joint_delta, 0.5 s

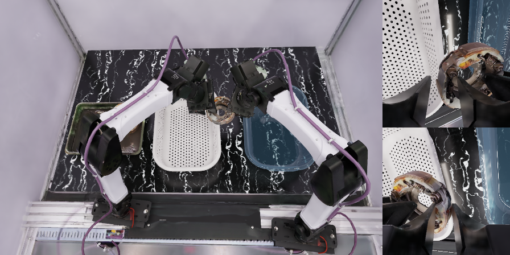R joints 37 100 93 -52 7 47, 329 -44 200, 48 21 -85, -11 -95 -30, 24. L joints -34 100 88 -47 5 -43, 331 39 186, 39 -37 -84, 4 -91 42, 40. Camera -161 -2 973, 47 10 -88, 13 -99 -4

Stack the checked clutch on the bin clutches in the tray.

R501504500495502501476 L497495497501490492501
